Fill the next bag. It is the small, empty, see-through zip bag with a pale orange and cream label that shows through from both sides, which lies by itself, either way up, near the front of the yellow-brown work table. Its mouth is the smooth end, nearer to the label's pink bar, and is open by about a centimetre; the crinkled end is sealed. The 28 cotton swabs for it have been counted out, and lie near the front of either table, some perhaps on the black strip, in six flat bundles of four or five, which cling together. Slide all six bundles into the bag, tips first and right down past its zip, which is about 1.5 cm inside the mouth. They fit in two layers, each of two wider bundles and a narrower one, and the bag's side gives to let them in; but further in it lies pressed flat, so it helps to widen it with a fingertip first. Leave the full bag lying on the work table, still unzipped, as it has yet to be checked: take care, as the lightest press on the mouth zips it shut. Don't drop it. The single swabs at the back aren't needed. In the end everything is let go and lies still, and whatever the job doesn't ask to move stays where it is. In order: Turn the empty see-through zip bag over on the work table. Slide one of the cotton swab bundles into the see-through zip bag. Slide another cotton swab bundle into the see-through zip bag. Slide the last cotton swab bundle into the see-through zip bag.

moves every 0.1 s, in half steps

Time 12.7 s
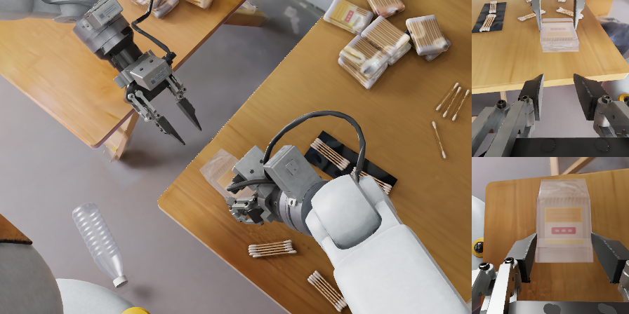C568 R503743338458581541570500571060e558635233 L484740358562549438429500429037e368654376

R509530495496504498500
R507520496
R507512496499500498519
R507510496499500498519
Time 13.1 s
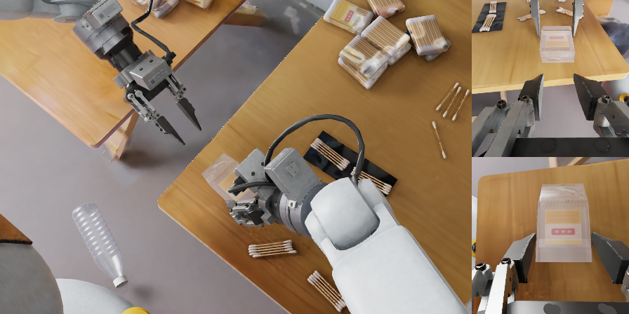C568 R504746338459581541571500570069e557636234 L484740358562549438429500429037e367653376

R506508495497500497514
R503508495
R503506495
R505504496
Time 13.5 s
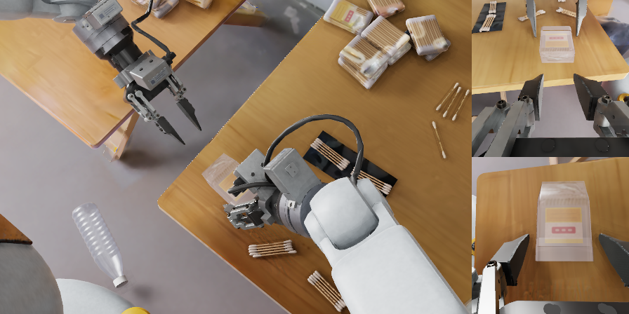C568 R504747337459582541571500571078e557636234 L484740358562549438429500429037e367653376

R505502496
R503502497
hold
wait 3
R505492496 L506506492
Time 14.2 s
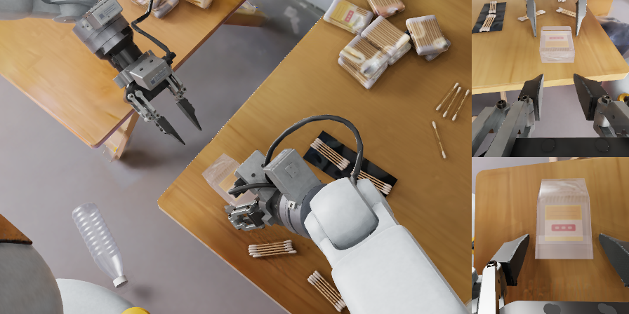C568 R504747337460582540571500571078e557635234 L484740358562549439429500429037e368654376

R509484492 L512512487
R522470479501494502500 L521522475
R531462469501486502500 L524532472
R547470460503468503460 L519532476
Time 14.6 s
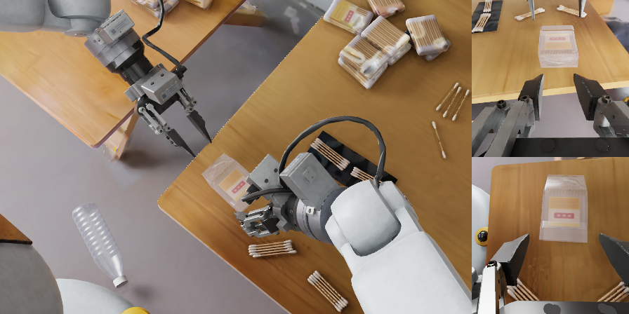C568 R508741332455581537564500577073e558631230 L489744353562549438429501429037e371656375

R555482454505452506460 L513528484
R578498450504446505467e502500514 L506520495
R581504447503440503486e497514534 L502512499
R573504459502444506495 L498508501
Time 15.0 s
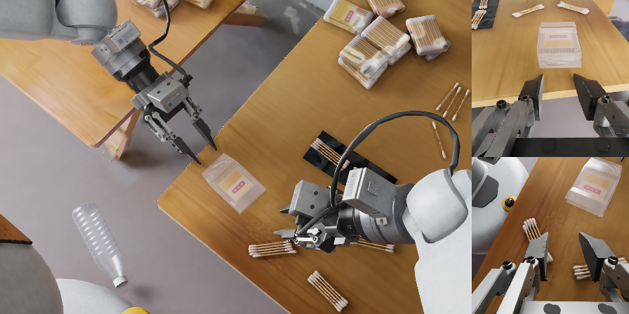C568 R520739320439577516525500597035e559630234 L490746352562548438429501430037e373658375

R570504462502448506500 L497508500
R555506472500462503500 L497508500
R538504483498478501500 L497508500
R516500494501490502500 L496508501
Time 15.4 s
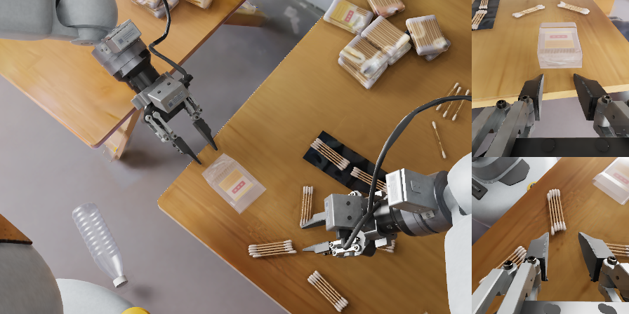C568 R528739315434576500500500600035e558632243 L491746352562548438429501429037e373658375

R507500499 L496508501
L496508501
L496508501
L494508500
L494508500
L496508501
L496508501
L494508500
L494508500
L496508501
L496508501
L494508500
R494506500 L494508500
R487510497 L494508500
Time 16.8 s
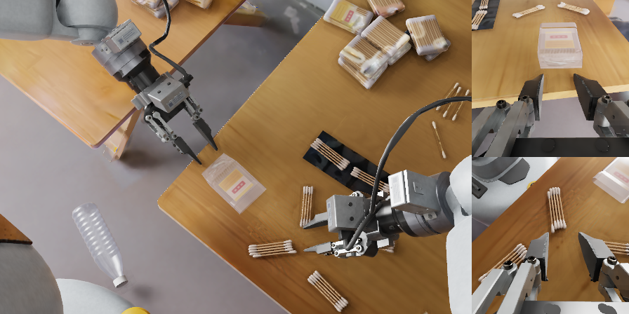C568 R528740315434575500500499600035e557633243 L491746352562548438429501429037e373658375

R476520494 L494508500
R467528491 L494508500
R468530490 L494508500
R475528492 L494508500
